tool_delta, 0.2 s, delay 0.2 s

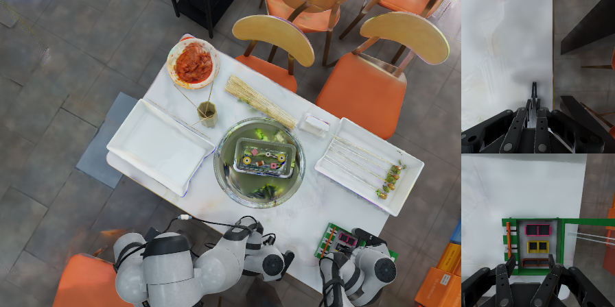R 450 1369 -199, 1 100 1, 89 0 -46, 65. L 129 1461 -202, 0 100 1, -54 0 -84, 14. Camera 1475, 0 99 14, 100 0 0

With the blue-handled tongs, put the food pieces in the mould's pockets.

R500500500500500500499 L498499432500500499497
